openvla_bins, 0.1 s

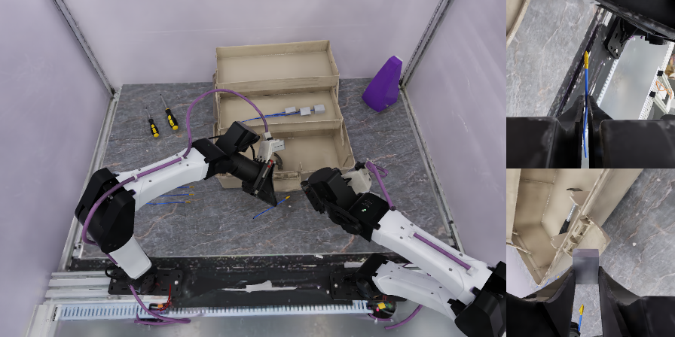R 150 48 868, -5 -33 94, 51 80 31, 24. L 54 83 848, 80 45 41, 40 12 -91, 2. Camera 943, -2 -50 -86

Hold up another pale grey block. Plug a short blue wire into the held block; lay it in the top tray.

126 128 128 126 126 131 0 129 126 129 128 127 128 0
